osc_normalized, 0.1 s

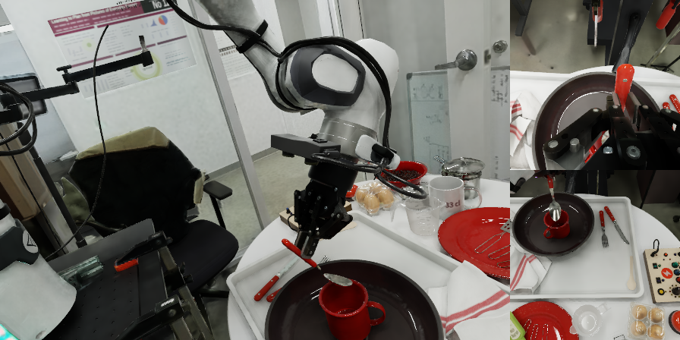R 420 -87 232, -63 -1 -78, -2 100 1, 15. Camera 240 -475 551, 31 88 -35, 87 -41 -27

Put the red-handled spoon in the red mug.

[-0.004, -0.002, -0.057, 0.000, 0.000, 0.000, 0.99]
